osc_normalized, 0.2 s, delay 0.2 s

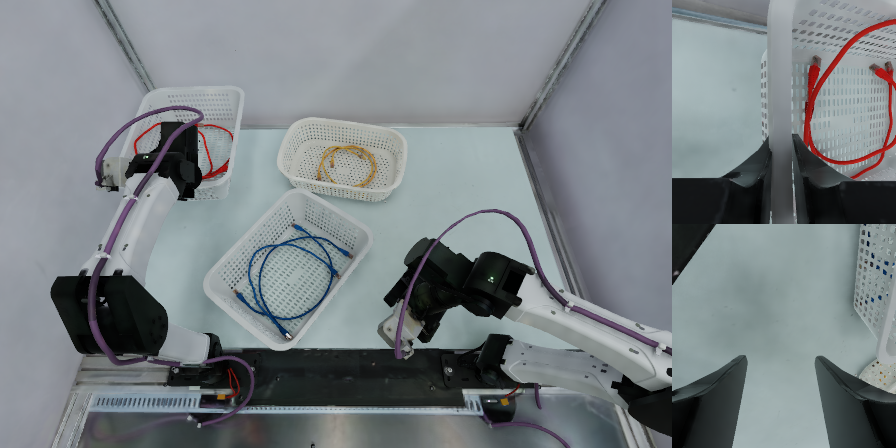R 122 -119 138, 5 44 -90, 65 67 37, 57. L 355 408 214, 34 71 -61, 87 1 49, 13. Camera -123 15 854, 51 2 -86, 1 -100 -2

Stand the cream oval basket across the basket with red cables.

[0.133, -0.018, -0.006, 0.088, 0.051, -0.209, -0.32, -0.003, -0.067, 0.029, -0.005, -0.008, -0.240, 1.00]
